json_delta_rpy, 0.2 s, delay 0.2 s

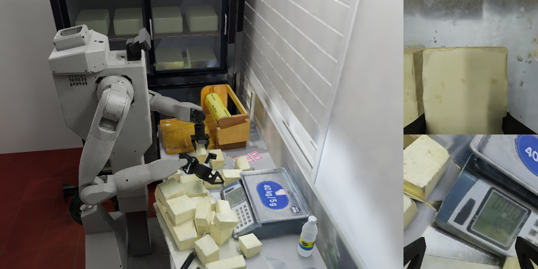R 437 -237 134, 76 3 -64, 34 -87 36, 89. L 398 57 93, -1 -27 -96, -100 2 1, 50. Camera 167 -1532 1306, 12 82 -56, 99 -15 0

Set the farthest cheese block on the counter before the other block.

{"left": {"position": {"x": 0.7, "y": -1.0, "z": -10.6}, "rotation": {"roll": 0.0, "pitch": 0.1, "yaw": -0.1}, "grip": 0.11}}
